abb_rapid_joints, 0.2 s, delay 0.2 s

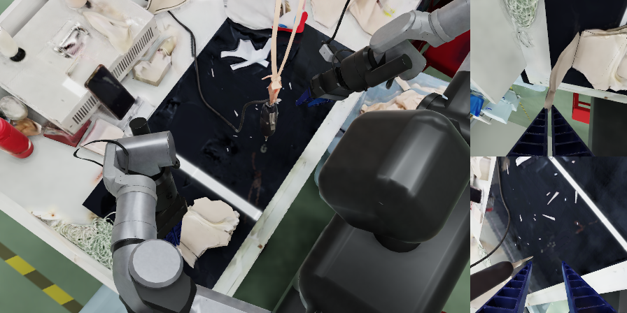R joints 12 -105 31 -129 -6 2 56, 274 -292 92, 50 37 -78, -54 -57 -61, 45. L joints -100 40 -99 -70 111 98 39, 332 193 154, -37 34 -86, -6 -94 -35, 7. Camera 157 207 1226, 16 -23 -96, -83 -56 0
T_ROB_R: MoveAbsJ [12.5,-105.3,31.1,-128.6,-6.0,1.7,56.4], vmax, fine, tool0;
T_ROB_R: g_MoveTo 44.9;
T_ROB_L: MoveAbsJ [-99.8,39.7,-98.7,-70.4,111.3,98.1,39.3], vmax, fine, tool0;
T_ROB_L: g_MoveTo 7.1;

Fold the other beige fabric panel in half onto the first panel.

T_ROB_R: g_MoveTo 45.2;
T_ROB_L: MoveAbsJ [-99.7,30.2,-97.4,-57.3,117.3,100.1,26.1], vmax, fine, tool0;
T_ROB_L: g_MoveTo 0.0;
